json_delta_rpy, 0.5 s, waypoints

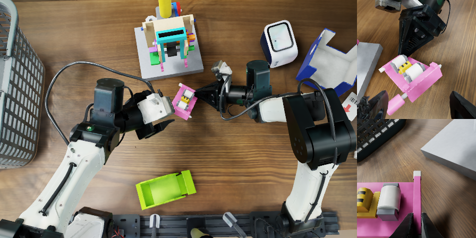R 381 -26 53, 21 93 -31, 80 -34 -50, 9. L 294 73 157, 37 -73 -58, -93 -34 -16, 58. Camera 44 41 903, 29 0 -96, -2 -100 0

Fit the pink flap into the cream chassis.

{"right": {"position": {"x": 1.8, "y": 12.9, "z": 10.0}, "rotation": {"roll": 12.8, "pitch": 26.2, "yaw": -4.8}, "grip": 0.00}, "left": {"position": {"x": 8.3, "y": 7.5, "z": -12.6}, "rotation": {"roll": -3.1, "pitch": 0.8, "yaw": 13.1}, "grip": 0.77}}
